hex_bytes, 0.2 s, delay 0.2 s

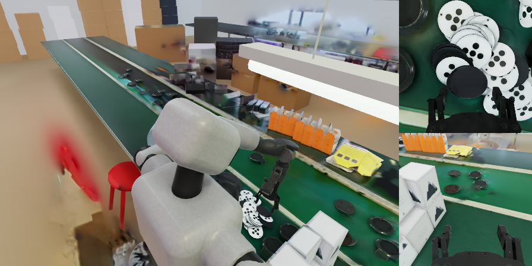R 436 643 196, 54 28 80, 83 1 -56, 72. L 295 822 718, -27 93 -23, -78 -7 63, 71. Camera 868, 0 52 85, 100 0 0

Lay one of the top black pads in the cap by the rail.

80080080080080080000080E7F283380B804802010
